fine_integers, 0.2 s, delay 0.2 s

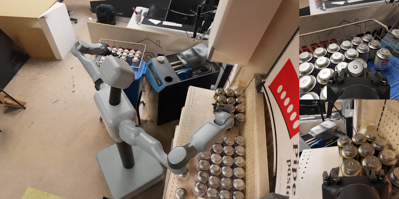R 650 -313 124, 61 51 -61, 64 -77 -1, 69. L 318 834 -123, 64 31 -70, 46 -89 2, 44. Camera -179 -770 1267, 29 53 -80, 87 -49 0
65000,-31257,12364,-24153,-8722,-11889,6902,31770,83402,-12257,-26772,-6566,-11221,4447

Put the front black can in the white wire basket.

67353,-29136,9176,-24306,-8828,-11736,6848,30829,82680,-18809,-26930,-6635,-11023,0
